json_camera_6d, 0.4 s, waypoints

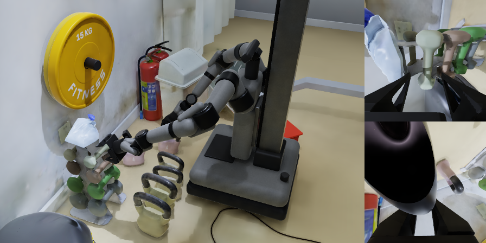R -115 45 2133, -65 65 38, -30 24 -92, 26. L -344 132 1614, -79 27 55, 50 80 32, 70. Camera 1393, 0 -83 -56
{"right": {"position": [-0.115, 0.045, 2.133], "rotation": [0.694, 0.719, -0.041, -0.299, 0.237, -0.924], "gripper": 0.026}, "left": {"position": [-0.344, 0.132, 1.614], "rotation": [0.354, -0.528, 0.772, 0.498, 0.805, 0.322], "gripper": 0.070}}

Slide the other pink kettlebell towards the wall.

{"right": {"position": [-0.195, 0.006, 2.119], "rotation": [0.647, 0.762, 0.017, -0.244, 0.228, -0.943], "gripper": 0.000}, "left": {"position": [-0.344, 0.132, 1.614], "rotation": [0.348, -0.527, 0.775, 0.502, 0.803, 0.321], "gripper": 0.070}}
